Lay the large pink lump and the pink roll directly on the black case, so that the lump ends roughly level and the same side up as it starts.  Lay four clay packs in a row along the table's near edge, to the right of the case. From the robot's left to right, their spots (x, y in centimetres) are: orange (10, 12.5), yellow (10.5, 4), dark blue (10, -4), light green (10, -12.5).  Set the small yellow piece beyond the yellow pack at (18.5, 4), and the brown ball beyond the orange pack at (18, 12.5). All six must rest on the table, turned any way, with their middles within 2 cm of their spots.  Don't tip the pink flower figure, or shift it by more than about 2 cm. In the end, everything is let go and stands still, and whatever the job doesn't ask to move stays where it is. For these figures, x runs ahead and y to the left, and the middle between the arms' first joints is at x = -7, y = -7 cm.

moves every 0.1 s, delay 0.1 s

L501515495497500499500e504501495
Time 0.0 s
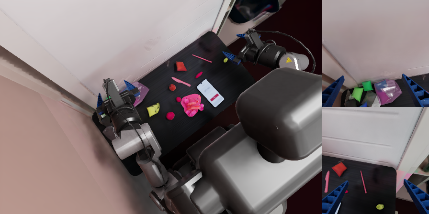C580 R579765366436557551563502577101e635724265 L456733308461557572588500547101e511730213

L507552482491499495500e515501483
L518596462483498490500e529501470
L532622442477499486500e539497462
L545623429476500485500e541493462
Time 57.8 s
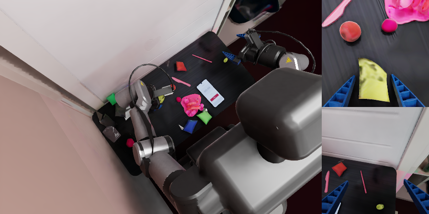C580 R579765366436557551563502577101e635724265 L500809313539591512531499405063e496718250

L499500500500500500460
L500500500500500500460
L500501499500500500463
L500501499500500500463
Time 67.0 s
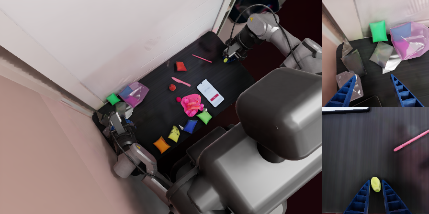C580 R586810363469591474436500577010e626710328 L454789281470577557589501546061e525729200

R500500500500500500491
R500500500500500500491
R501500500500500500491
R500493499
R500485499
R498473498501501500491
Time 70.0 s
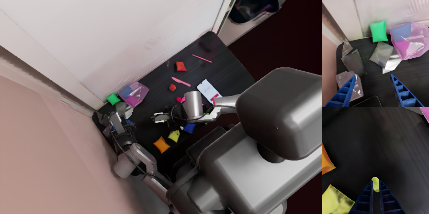C580 R507809285460591492481500598010e597728295 L454789281470577557589501546061e525729200

Re497497513
R500500503
hold
hold
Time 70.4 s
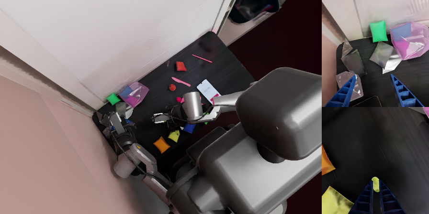C580 R507810285460591492481500598010e597727297 L454789281470577557589501546061e525729200

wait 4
R500500500500501500540
R500500500500501500540
R502492500500500500534e501496514
R503485500500500500514e502495520
R508474505
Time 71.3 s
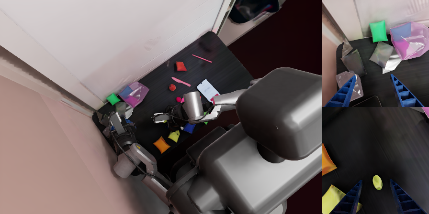C580 R508807285461592492482500598053e599726300 L454789281470577557589501546061e525729200

R514467506
R532475512500505503500
R548484520500511505500
R563496523500513504500e573494504
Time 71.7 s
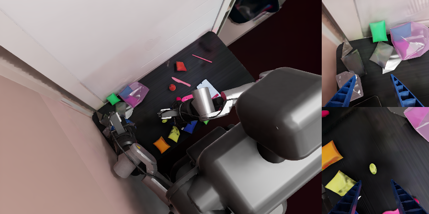C580 R520797290457590496489499599053e613725305 L454789281470577557589501546061e525729200

R564499523501513505500
R567501524501512504500
R567501523500512504500
R567501525501513504500e569470474
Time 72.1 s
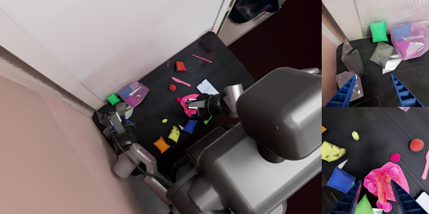C580 R545796300450586506506497600053e642718303 L454789281470577557589501546061e525729200

R568502524501513504500e563466465
R570503524500513504500
R570503524500513503500
R570502525501513503500e537460467
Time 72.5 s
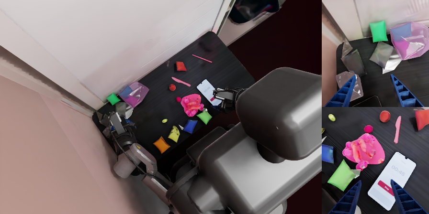C580 R571796311445582516524497597053e664703293 L454789281470577557589501546061e525729200

R571503525501513503500
R572503525500513502500
R571502525501513503500
R567502524501512503500e511476484
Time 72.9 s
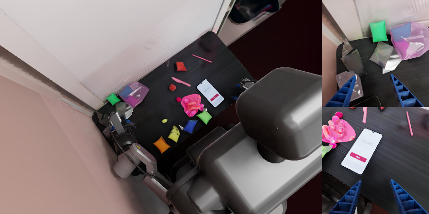C580 R597795321443577527541498591053e674690284 L454789281470577557589501546061e525729200

R565503522500512502500
R553501520501510502500
R544501516501508502500
R530500511500506502500e503492510
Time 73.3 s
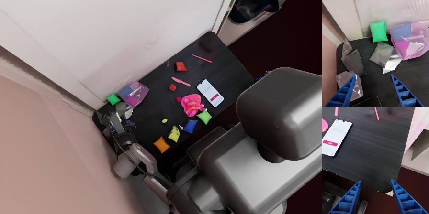C580 R619796329444575536554500584053e677684281 L454789281470577557589501546061e525729200

R521501507500504500500e502493513
R509501502
R502500500
hold
